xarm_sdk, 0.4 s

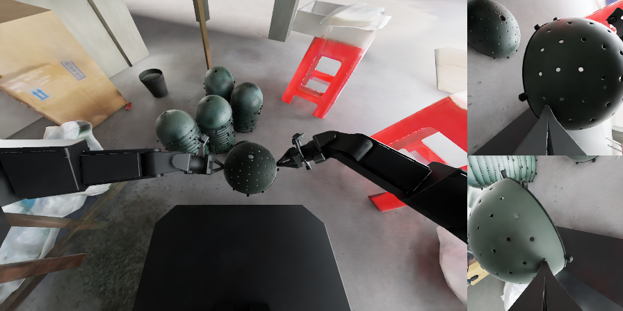R 436 -148 328, -7 75 -66, -25 -65 -72, 0. L 430 68 314, 19 -77 -61, -34 -64 69, 0. Base. Camera 218 22 771, 50 0 -87, 0 -100 0
right.set_servo_cartesian([436.2, -148.3, 328.3, -132.6, 13.7, -6.8])
right.set_gripper_position(0)
left.set_servo_cartesian([430.5, 67.5, 314.3, 131.5, -22.1, -4.8])
left.set_gripper_position(0)
base.move(0.0, 0.0, 0.0)

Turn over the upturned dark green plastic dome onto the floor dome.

right.set_servo_cartesian([436.1, -148.1, 328.4, -132.6, 13.7, -6.7])
left.set_servo_cartesian([422.3, 49.1, 328.9, 128.6, -22.8, -5.7])
base.move(12.2, -16.2, 1.7)
